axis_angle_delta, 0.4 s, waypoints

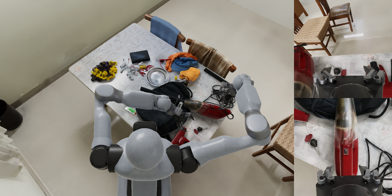R 421 -546 166, -1 10 -100, 96 -28 -4, 70. L 260 -314 170, -25 -69 -68, -80 54 -25, 89. Camera -169 1 1318, 49 -1 -87, 0 -100 1

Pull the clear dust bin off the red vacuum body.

right position: 0.0 0.0 0.0; rotation: -0.93 -0.26 -0.27 0.1; gripper: 7.0
left position: 18.3 -2.3 -3.6; rotation: -0.51 -0.54 0.67 18.5; gripper: 9.0
